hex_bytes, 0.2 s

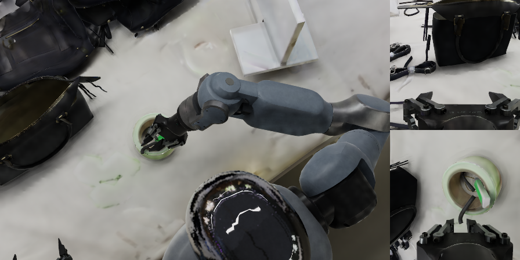R -118 1366 348, -59 79 -19, 77 48 -42, 23. L -366 1343 103, -28 57 77, 94 -1 35, 103. Camera 1455, 0 96 27, 100 0 0

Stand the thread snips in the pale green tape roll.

7E47ED7817FA7FB802C40800800800800800800000
